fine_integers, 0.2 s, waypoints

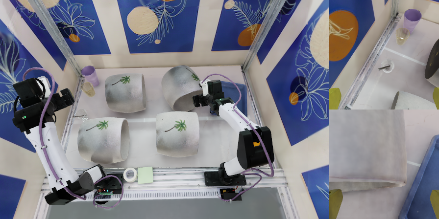R 411 -234 151, 68 10 -72, 26 -96 11, 92. L 258 428 383, 67 32 -67, 44 -90 0, 93. Camera -153 -22 988, 50 1 -86, -2 -100 -2
41093,-23356,15103,28785,4484,11692,9202,25836,42846,38321,-26463,-6069,-11767,9300

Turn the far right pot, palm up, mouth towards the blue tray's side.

41365,-24942,15306,27861,4013,11556,9300,25788,42850,38317,-26362,-6089,-11894,9300
